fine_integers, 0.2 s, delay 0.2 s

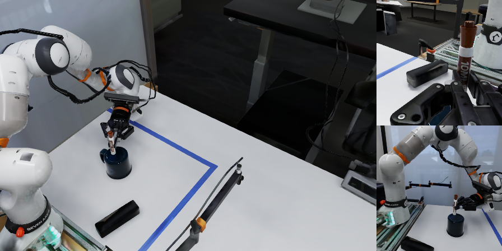R 355 -3 160, -86 -48 -16, -49 87 7, 17. Camera -149 -704 1045, 59 41 -70, 57 -82 0
35490,-338,16037,4966,-16714,3209,1696

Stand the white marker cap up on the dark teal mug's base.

36209,-173,14636,4445,-16717,3738,0
